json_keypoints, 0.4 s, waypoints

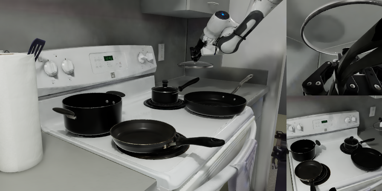R 684 -327 197, 53 -51 -68, 69 73 -2, 34. Camera 211 1130 335, 48 -84 -24, -87 -50 0
{"arm": {"points": [620.9, -265.7, 278.4, 665.8, -347.1, 197.9, 702.9, -307.7, 197.0]}}

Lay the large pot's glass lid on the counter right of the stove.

{"arm": {"points": [634.7, -363.8, 227.3, 687.7, -435.9, 146.7, 702.7, -421.8, 146.6]}}
